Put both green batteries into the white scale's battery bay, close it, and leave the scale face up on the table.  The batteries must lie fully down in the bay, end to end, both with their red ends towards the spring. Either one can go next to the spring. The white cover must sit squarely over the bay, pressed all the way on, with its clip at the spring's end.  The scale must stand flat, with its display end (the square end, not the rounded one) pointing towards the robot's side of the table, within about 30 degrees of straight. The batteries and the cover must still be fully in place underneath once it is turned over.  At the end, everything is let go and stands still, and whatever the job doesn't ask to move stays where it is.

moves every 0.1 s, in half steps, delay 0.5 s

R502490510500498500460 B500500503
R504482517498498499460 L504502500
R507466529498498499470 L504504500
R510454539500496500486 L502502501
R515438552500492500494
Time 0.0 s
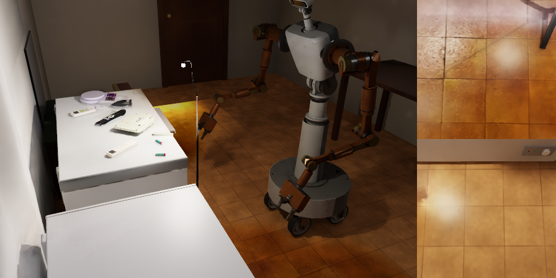C526 R482779815450585481464500593084e593706867 L592790617454587481461500592084e702702658 E500534

R518426564498490499500
R520412576497490501500
R523404584499490502500
R523400588500488500500
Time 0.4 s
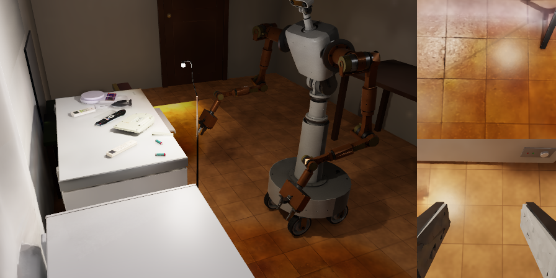C526 R484771821451584478460500592037e595703876 L592790616455587481461500592084e702702658 E500534

R522400587500488500500
R521398589499488502500
R523398588499486502500
R523400588500488500500
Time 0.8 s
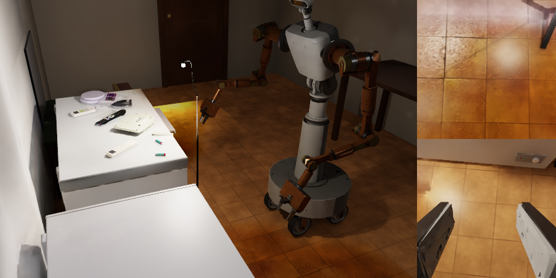C526 R488751837453584473452501588036e597696894 L592790616455587481460500592084e702702658 E500534

R521400587500488500500
R522398587500488500500
R523398590500488500500
R523400590497488501500
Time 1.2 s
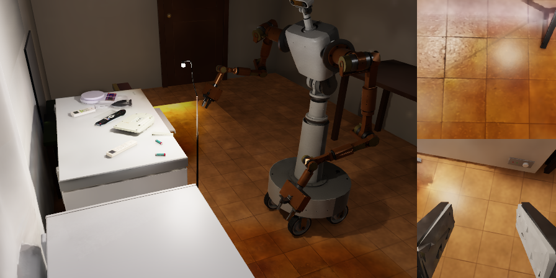C526 R492732853454583469444501583036e598685912 L592790616455587481460500592084e702702658 E500534

R523400590497488501500
R523400590500488500500e525414548
R521400589500490500500e521418542
R521400589500490500500
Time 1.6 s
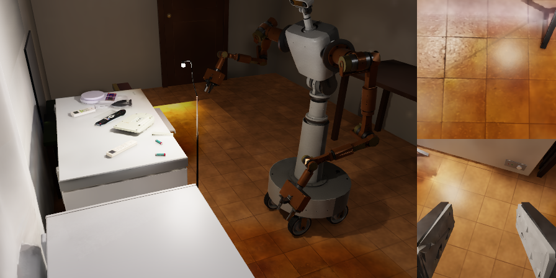C526 R496711871457583464436500577036e601668929 L592790616455587480460500592084e702702658 E500535

R523398590498488499500
R520406580497490501500
R517416572499492502500
R514434558500494500500
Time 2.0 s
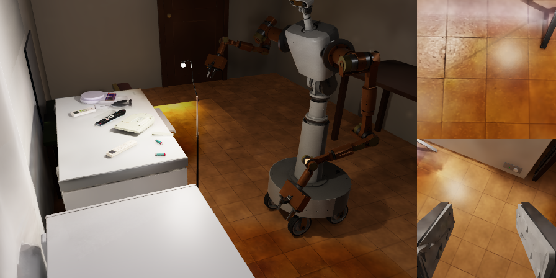C526 R500689889460582459428500570036e606651940 L592790616455587480460500592084e702702658 E500535

R512444549500494500500
R509462534
R505474524498498499500
R505488513
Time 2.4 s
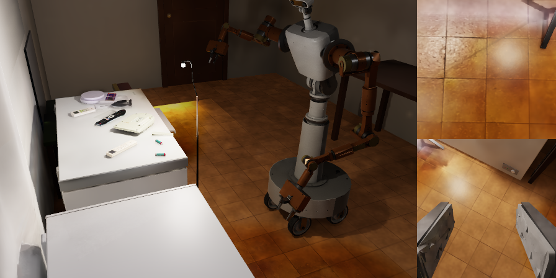C526 R504667907464582456422500563036e607638945 L592790616455587481460500592084e702702658 E500535

R502496505
hold
hold
hold
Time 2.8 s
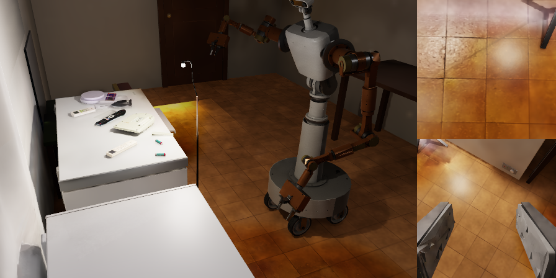C526 R506660913466582454420500560036e607634947 L592790616455587481460500592084e702702658 E500535

hold
E234556
E234556
E276524
E346502
E418500
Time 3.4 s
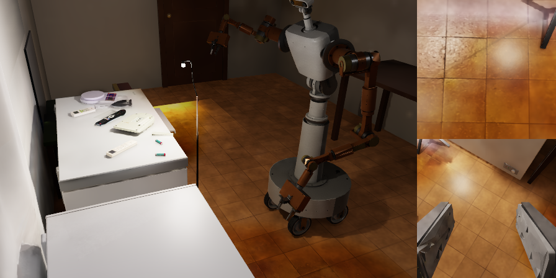C526 R506660914466582454420500560036e606633947 L592790616455587481460500592084e702702658 E486539

E477500
hold
hold
B505502503
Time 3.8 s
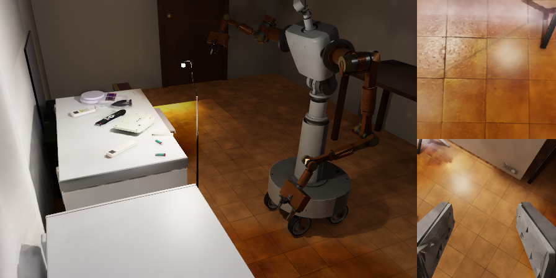C526 R506660914466582454420500560036e606633947 L592790616455587481460500592084e702702658 E459546

B509504505
B514506507
B517508509
B517509510
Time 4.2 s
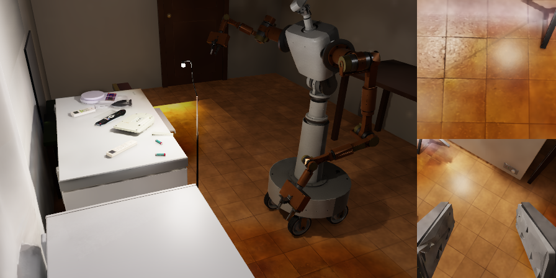C526 R505660913466582454420500560036e605633946 L592790616455587480460500592084e702702657 E447546

B517509511
B517509511
B517509511
B518509510
B518509510
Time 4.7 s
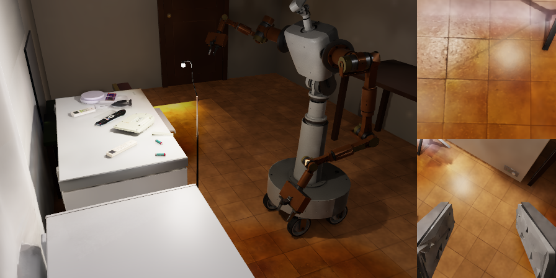C526 R500660908466582453419500559036e601633943 L592790612455587480459500591084e701702655 E447546

B518509510
B518509511
B517509511
B517509511
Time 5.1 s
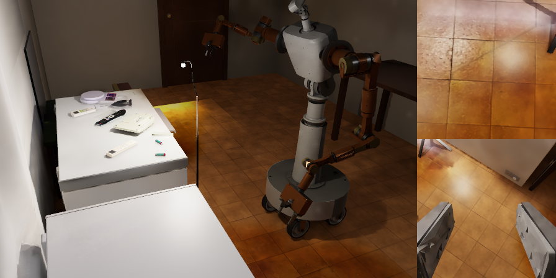C526 R495660901467582453418500557036e595633938 L592790607455587479457500590084e700702652 E447546

B517509511
B518509510
B518509510
B518509510
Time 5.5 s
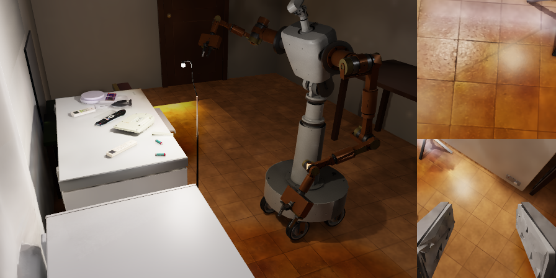C526 R489660894468582452417500555036e588633933 L592790602456587478455500590084e700702649 E447546

B518509511
B517509511
B517509511
B517509511
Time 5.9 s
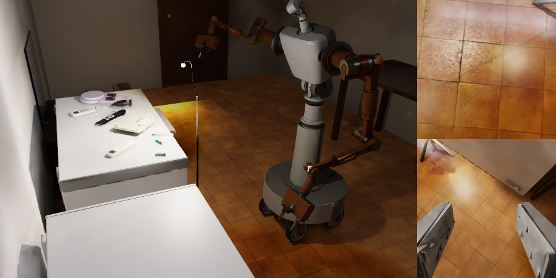C526 R484660886469582452416500554036e582633927 L593790597456587477454500589084e699702646 E447546

B518509510
B518509510
B518509510
B518509511
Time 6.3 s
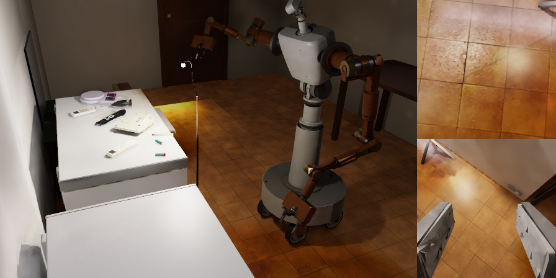C526 R478660878470582451414500552036e575633921 L593790590457587476452500588084e698702642 E447546

B517509511
B517509511
B517509511
B518509511
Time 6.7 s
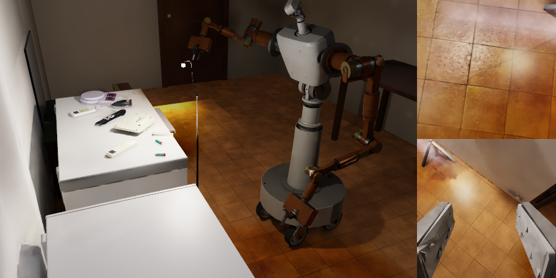C526 R473660871471582450414500550036e570633916 L594790586457587475450500587084e698702640 E447546

B518509510
B518509510
B518509510
B518509511
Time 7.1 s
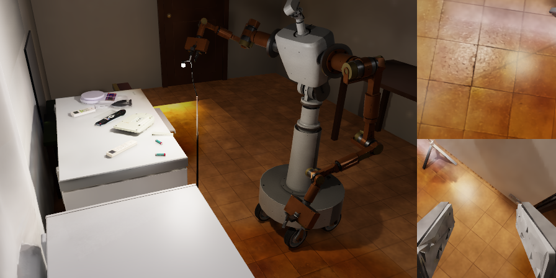C526 R468660862472582450412500548036e563633909 L595790580458587474448500585084e698702636 E447546

B518509511
B518509511
B517509511
B517509510
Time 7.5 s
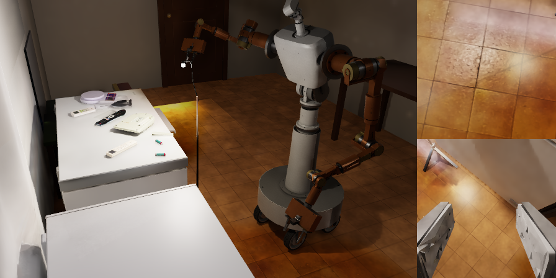C526 R463660855473582449412500547036e558633904 L595790575458587474447500585084e697702633 E447546

B517509510
B518509510
B518509510
B518509511
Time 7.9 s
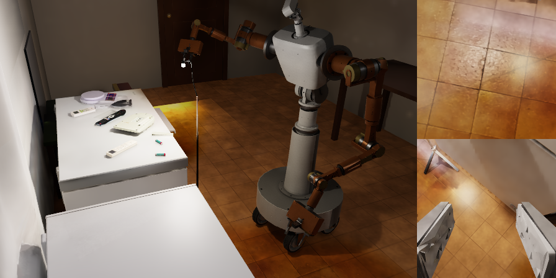C526 R458660846474582449411500545036e551633897 L596790569459587473445500583084e697702629 E447546

B518509511
B517509511
B517509511
B517509510
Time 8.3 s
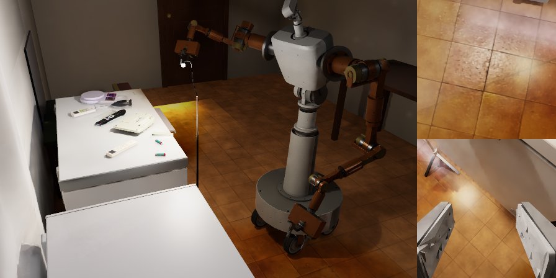C526 R454660839475582448410500543036e547633892 L597790565459587472443500582084e697702627 E447546

B518509510
B518509510
B518509511
B518509511
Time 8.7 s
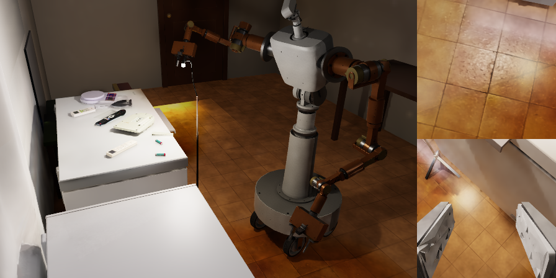C526 R450660831476582448409500541036e541633885 L598790559460587471442500581084e697702623 E447546

B518508511
B518508511
B518508510
B517509510
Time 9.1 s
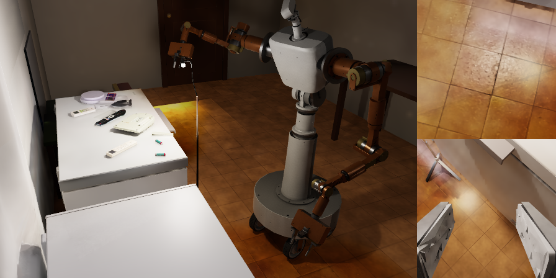C526 R446660822477582447408500539036e536633879 L600790554460587470440500580084e697702620 E447546

B517509510
B517509510
B518509511
B518509511
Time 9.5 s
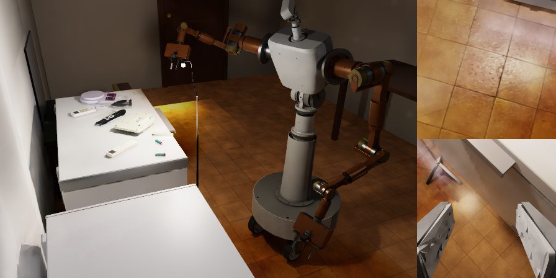C526 R441660813479582447407500537036e530633871 L601790548461587469438500579084e697702616 E447546

B518509511
B518509511
B518509510
B518509510
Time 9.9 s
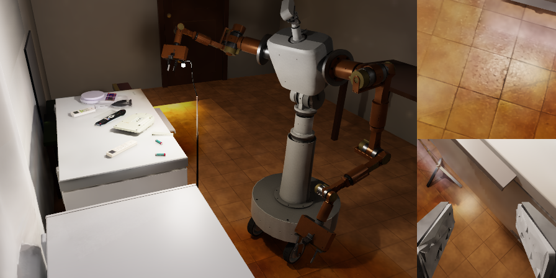C526 R438660806480582446407500536036e525633865 L602790544462587469437500578084e697702614 E447546

B518509510
B518509511
B517508511
B517508511
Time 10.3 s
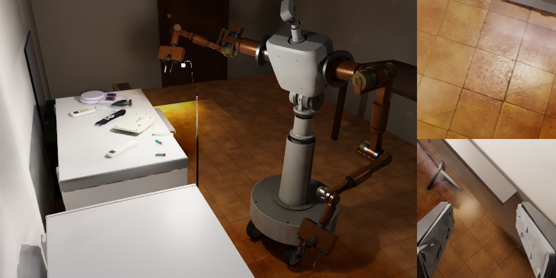C526 R433660796481582446406500533036e520633858 L604790538462587468435500576084e697702610 E447546

B517508511
B518509510
B518509510
B518509511
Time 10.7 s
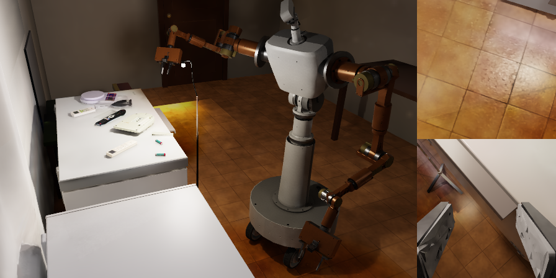C526 R430660788482582446405500532036e515633852 L606790533463587467434500575084e697702607 E447546

B518509510
B513506508
B509504505
B505502502
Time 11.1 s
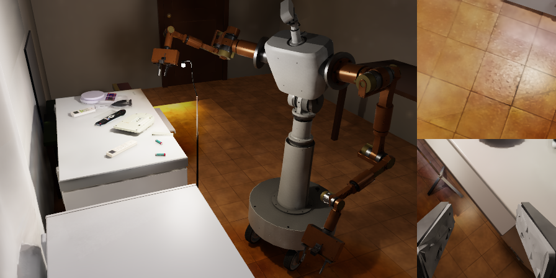C526 R427660780483582445405500530036e511633845 L607790528464587467432500573084e697702604 E447546

hold
hold
hold
hold
